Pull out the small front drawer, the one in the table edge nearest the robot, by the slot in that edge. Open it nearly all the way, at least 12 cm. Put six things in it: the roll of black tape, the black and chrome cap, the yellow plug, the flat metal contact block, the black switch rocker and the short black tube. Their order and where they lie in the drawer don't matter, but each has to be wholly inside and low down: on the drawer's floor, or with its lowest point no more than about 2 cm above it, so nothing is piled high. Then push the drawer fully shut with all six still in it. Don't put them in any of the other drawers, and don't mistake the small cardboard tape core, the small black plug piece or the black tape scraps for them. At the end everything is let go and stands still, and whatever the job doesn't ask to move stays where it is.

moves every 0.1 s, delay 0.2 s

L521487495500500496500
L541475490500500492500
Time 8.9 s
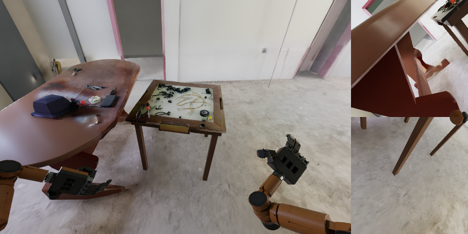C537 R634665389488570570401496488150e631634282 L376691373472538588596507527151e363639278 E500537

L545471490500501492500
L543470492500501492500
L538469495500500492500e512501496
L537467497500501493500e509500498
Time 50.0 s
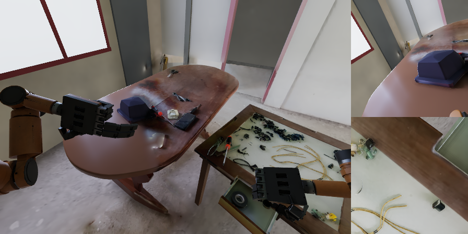C537 R603675327530595507560487421030e693569295 L423609385502553585595473515151e370617322 E500537

R500518497e495514501
R500503498
hold
hold
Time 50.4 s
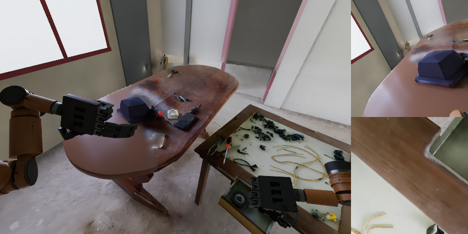C537 R603688326529595507560487421030e690579298 L423609385502553585595473515151e370617322 E500537

hold
hold
R500500500500500500524
R500500500500500500524
R500500500500500500508
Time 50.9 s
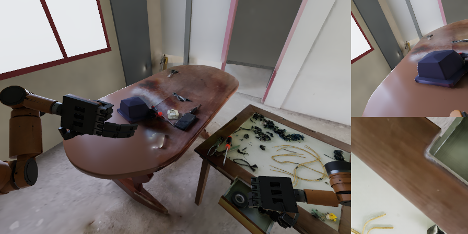C537 R603688326529595507560487421045e690579298 L423609385502553585595473515151e370617322 E500537

hold
hold
hold
R500499500
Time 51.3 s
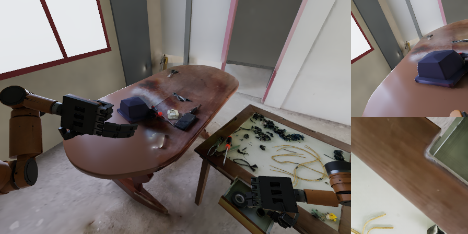C537 R603688326529595507561487421054e690577297 L423609385502553585595473515151e370617322 E500537

hold
R500490501
R500481501
R500468501
R500458500
R501458502
R501461502
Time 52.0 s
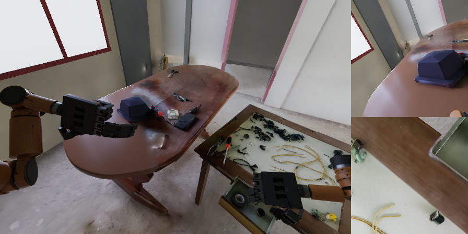C537 R603675326529595506560486422054e693570295 L423609385502553585595473515151e370617323 E500537

R500479502
R500495502
hold
hold
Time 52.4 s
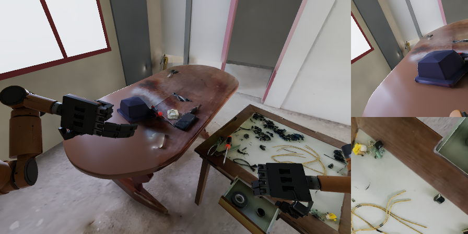C537 R603666326529595507560487421054e695562292 L423609385502553585595473515151e370617322 E500537

R497498498500499501500e500501500
R488495494499499504500e499503501
R476490489499499509500e498507503
R466483486498499513500e498511503
R460477485497500516500e498514502
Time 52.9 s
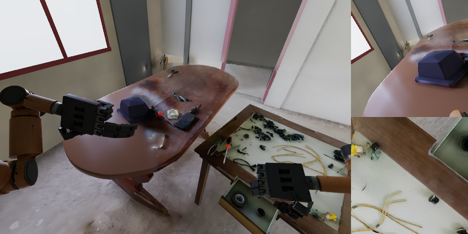C537 R597663324522597507563491422054e695564293 L423609385502553585595473515151e370617322 E500537

R456469488498503519500e497518502
R457463495498506521500e497520500
R462458504498510523500e497523498
R472456516499516523500e497525494
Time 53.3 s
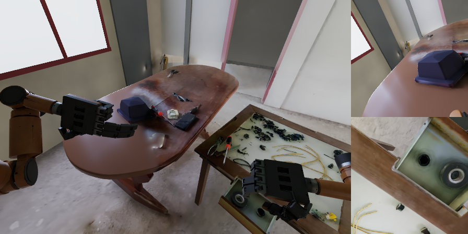C537 R578649320494600504559507420054e694572293 L423609385502553585595473515151e370617322 E500537

R485458529498522522500e497527490
R502465541497527520500e497528486
R522478549496532516500e497528482
R544494553495537511500e497527478
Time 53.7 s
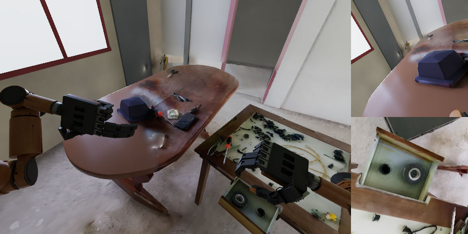C537 R572630334463592512525522406054e692583289 L423609385502553585595473515151e370617322 E500537

R564512548492540506500e498525474
R579528536490540501500e498522471
R591541519488540496500e498519469
R597550500485539492500e498516468
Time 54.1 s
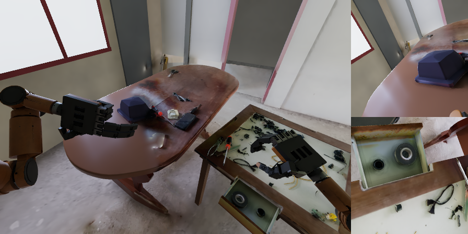C537 R600634355467591526464513408054e691593278 L423609385502553585595473515151e370617323 E500537

R599553482483537490500e498512467
R593550466482533489500e498508469
R583544454482529488500e498506471
R568534450483524489500e497504475
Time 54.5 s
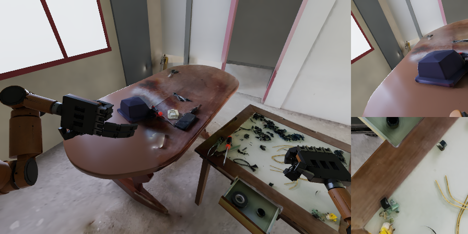C537 R643656348494599514420503440054e690599265 L423609385502553585595473515151e370617323 E500537

R554526453485519491500e498502479
R536517464490513494500e498501485
R520509478494507496500e499501492
R507503492498502499500e500500497
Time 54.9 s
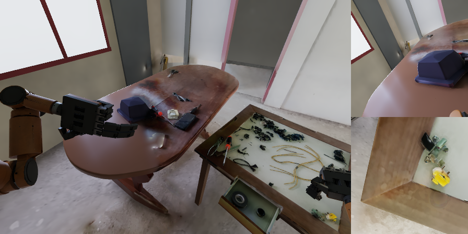C537 R667668328509599491406506466054e689600257 L423609385502553585595473515151e370617323 E500537

hold
hold
hold
hold
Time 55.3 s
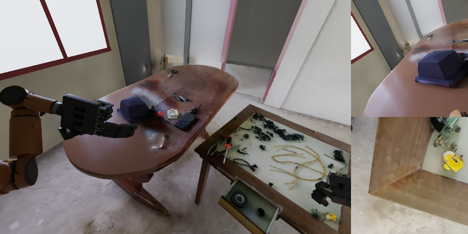C537 R669668326510599489406506468054e689600255 L423609385502553585595473515151e370617323 E500537

R501502495500501500500
R502505490
R503507488500502500500
R503507488
R502505489500501500500
R503505489499502500500e496503487
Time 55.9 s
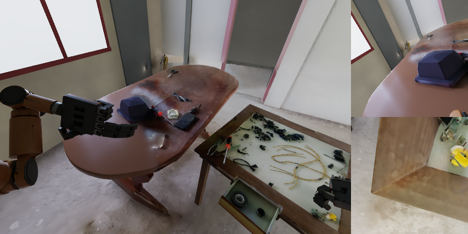C537 R670670322510599489405506470054e688601252 L423609385502553585595473515151e370617323 E500537

R503507488e495503486
R503507488500502500500
R503506488
R502505489500502500500
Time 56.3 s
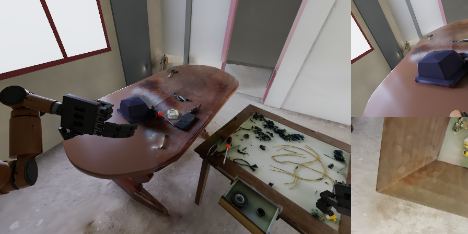C537 R671673317509599488404506472054e687601248 L423609385502553585595473515151e370617323 E500537

R501509494
R500513499
R500512500
R500509500
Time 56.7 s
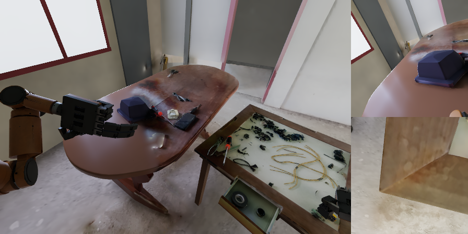C537 R672677314509599488404506474054e685603246 L423609385502553585595473515151e370617323 E500537

R499507500
R500504500500500500494
R500502500500500500494
R500501499500500500491
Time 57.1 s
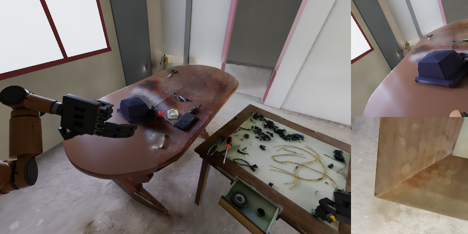C537 R672680314509599488404506474049e684604246 L423609385502553585595473515151e370617323 E500537

R500502499500500500492
R500501499500500500488
R498500499500500500488
hold
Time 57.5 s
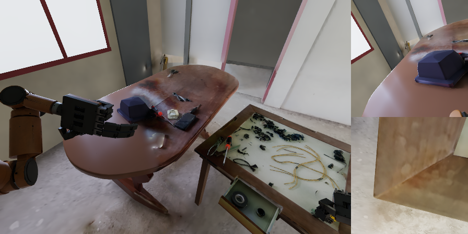C537 R672681314510599488404506474033e684605246 L423609385502553585595473515151e370617323 E500537

hold
R500498500
R500495500
R500487500
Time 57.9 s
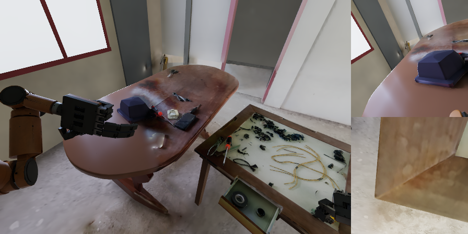C537 R671680314509599488404506474029e684604246 L423609385502553585595473515151e370617323 E500537

R500480500
R500466500e509485493
R501454500e511480491
R501474500
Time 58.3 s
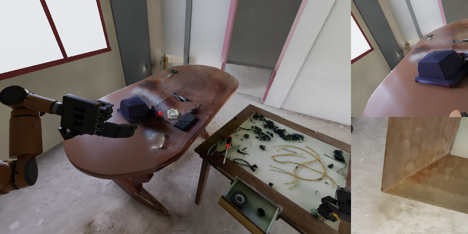C537 R671671314510599488404506474029e686601245 L423609385502553585595473515151e370617323 E500537

R500494500
hold
hold
hold
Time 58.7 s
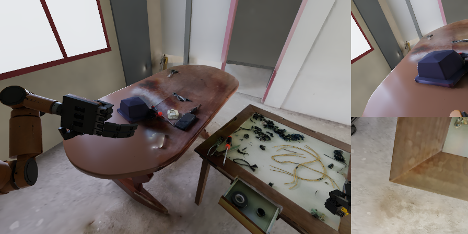C537 R672664314509599488404506474029e688598244 L423609385502553585595473515151e370617323 E500537

R498500502500499501500e501499501
R492500508501496502500e501499503
R485499516503493503500e501500505
R476498524504490504500e502501508
R468497530505487505500e502501510
R461495533505485507500e503500512
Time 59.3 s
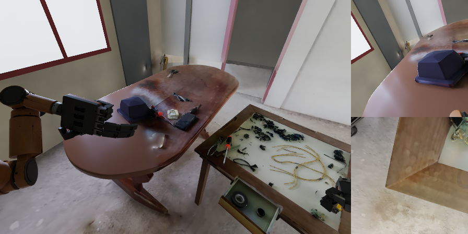C537 R666664319506599492406503466029e689597245 L423609385502553585595473515151e370617323 E500537

R454492533505482507500e504499514
R447489533506479507500e504498515
R443489530505477507500e504498517
R439487525505476506500e504497518
